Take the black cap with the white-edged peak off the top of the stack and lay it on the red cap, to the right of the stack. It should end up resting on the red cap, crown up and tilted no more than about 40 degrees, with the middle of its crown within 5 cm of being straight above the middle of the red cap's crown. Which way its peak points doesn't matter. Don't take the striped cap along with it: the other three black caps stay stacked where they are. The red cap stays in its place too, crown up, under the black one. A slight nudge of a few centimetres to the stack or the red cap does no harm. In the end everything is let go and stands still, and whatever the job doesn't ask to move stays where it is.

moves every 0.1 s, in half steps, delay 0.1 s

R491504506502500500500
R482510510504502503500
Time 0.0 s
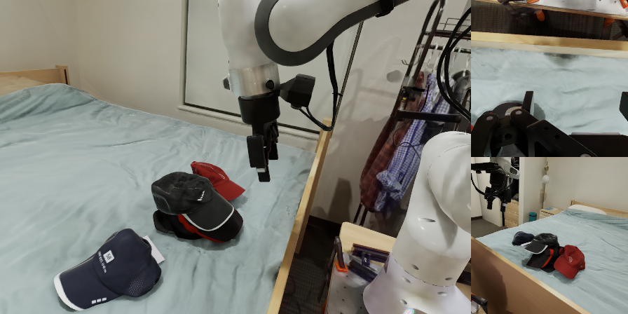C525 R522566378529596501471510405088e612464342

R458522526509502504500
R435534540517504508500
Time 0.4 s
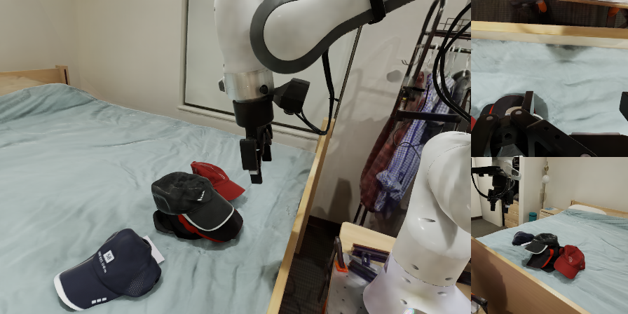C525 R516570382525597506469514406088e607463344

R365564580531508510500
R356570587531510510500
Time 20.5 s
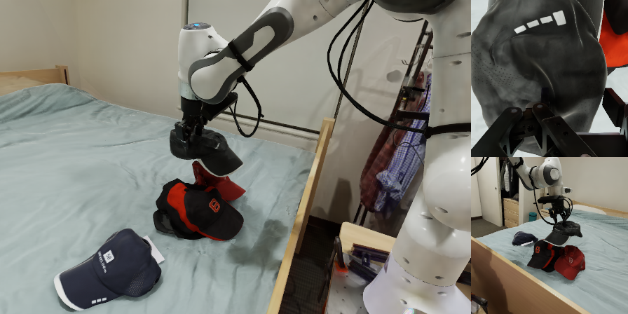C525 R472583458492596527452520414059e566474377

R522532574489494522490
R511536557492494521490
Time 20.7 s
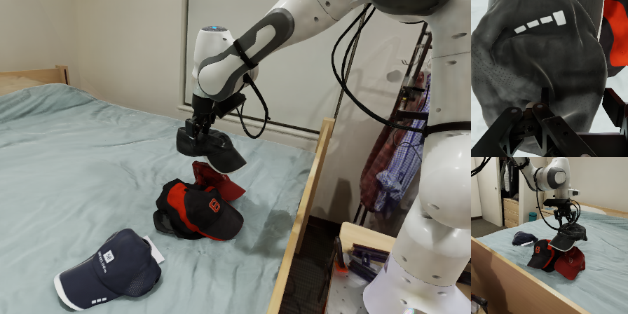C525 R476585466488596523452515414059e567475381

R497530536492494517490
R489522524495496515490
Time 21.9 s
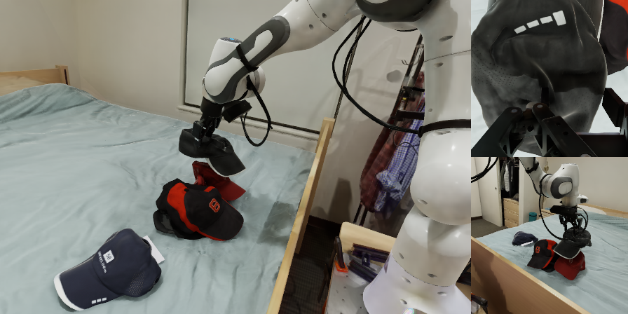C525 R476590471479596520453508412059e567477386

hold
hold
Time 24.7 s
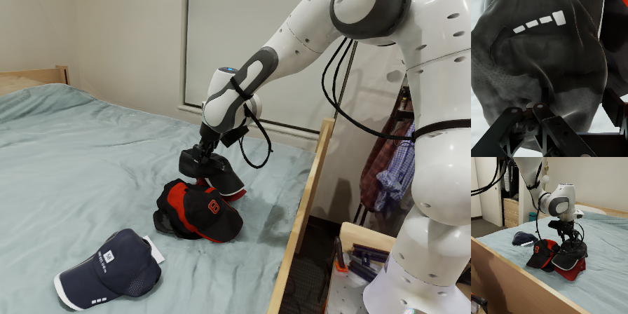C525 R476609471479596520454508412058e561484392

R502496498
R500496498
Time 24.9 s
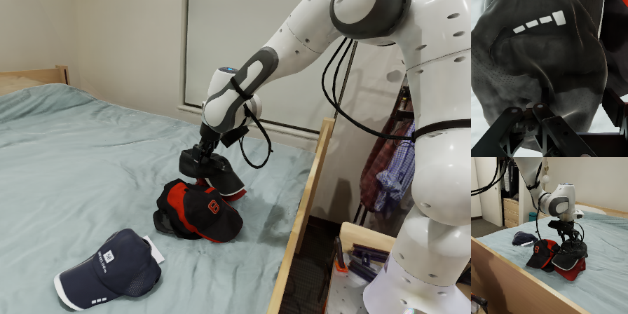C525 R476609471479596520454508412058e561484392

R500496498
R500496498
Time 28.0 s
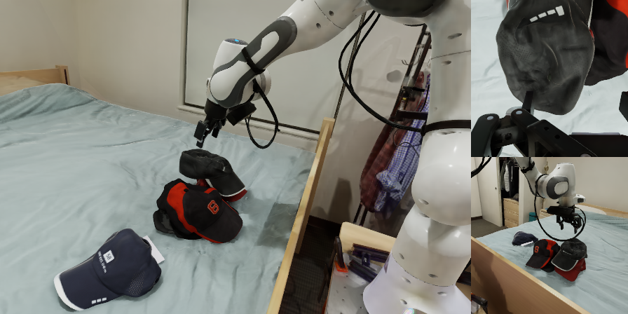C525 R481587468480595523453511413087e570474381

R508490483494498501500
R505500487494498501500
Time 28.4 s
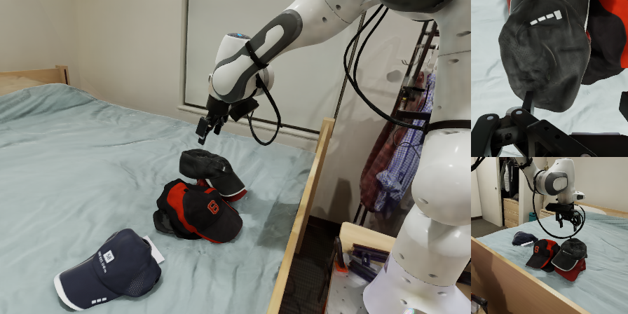C525 R482586467480595523452511413087e571473380

R500498492494498501500
R499498494
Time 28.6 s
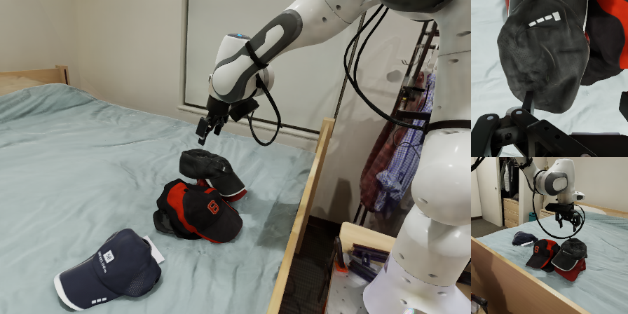C525 R482586467480596521452509413087e571473380

R498496498
hold
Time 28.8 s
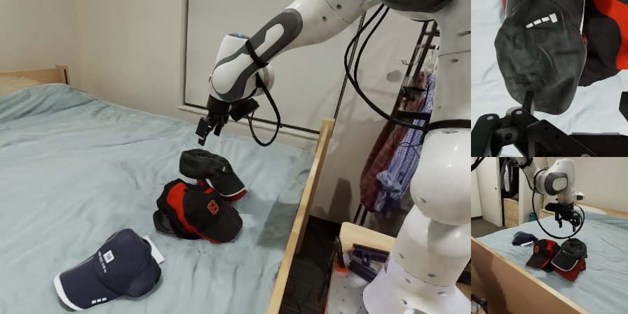C525 R482586466479596520452508412087e572473380

hold
R497498504
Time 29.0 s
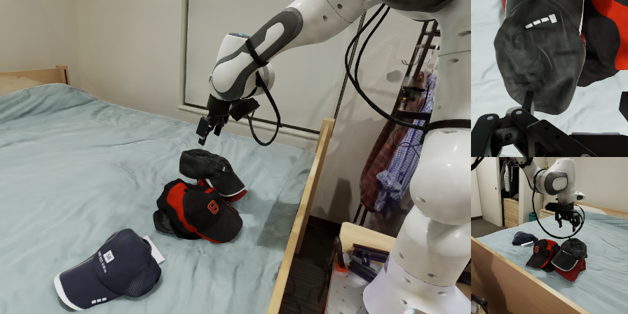C525 R482586466479596520453508412087e572473380

R497500504
R497500504
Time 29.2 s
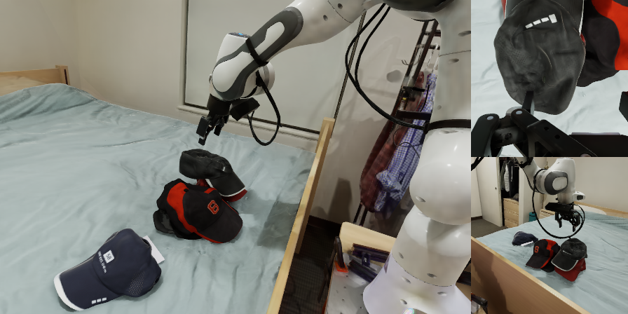C525 R482586466479596520453508412087e572473380

R497500504
R497502504
R497502504
R498502502
R498504502
R498504502
R498504502
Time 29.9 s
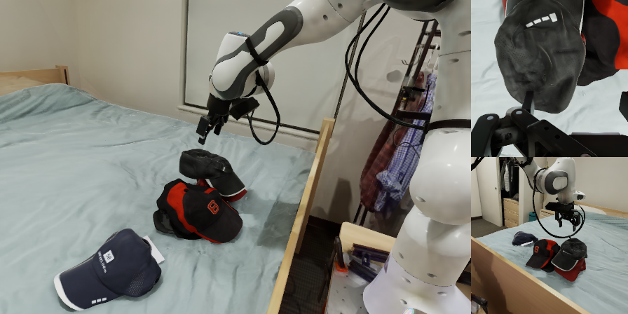C525 R482586466479596520453508412087e572473380

R498504502
R498504502
R498504502
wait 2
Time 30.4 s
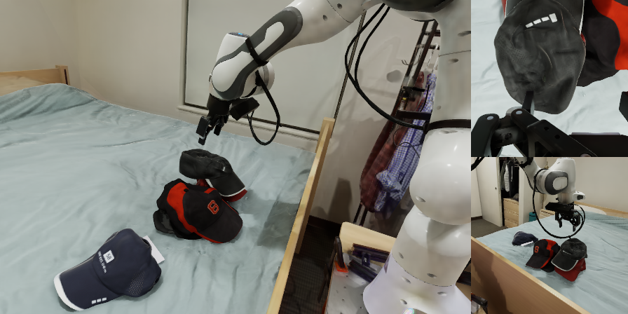C525 R482586466479596520453508412087e572473380

hold
hold
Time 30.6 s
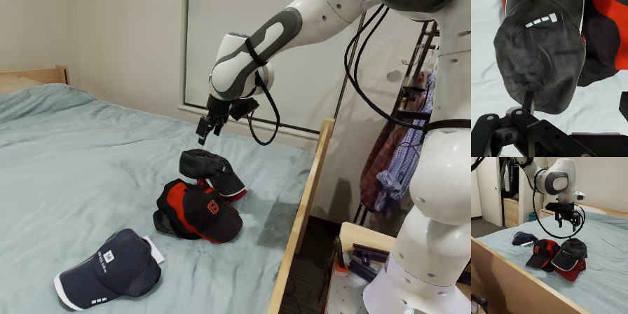C525 R481586466479596520453508412087e572473380

hold
hold
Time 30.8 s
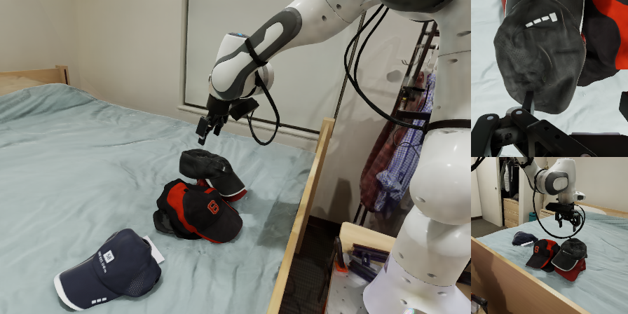C525 R481586466479596520453508412087e571473380

done
